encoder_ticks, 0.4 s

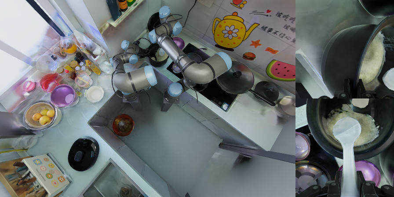R joints -56 -80 -107 -86 77 -87, 441 -142 282, 10 -18 -98, 85 53 -1, 26. L joints -68 -73 -143 -56 51 1, 382 38 141, 24 -60 -77, 29 -71 64, 14. Camera -352 -19 1207, 26 4 -97, 4 -100 -3
1413,1143,833,1069,2925,1054,26,1273,1221,426,1407,2626,2055,14

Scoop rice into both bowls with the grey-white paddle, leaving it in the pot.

1460,1157,807,1070,2845,1095,0,1273,1221,426,1407,2626,2055,0
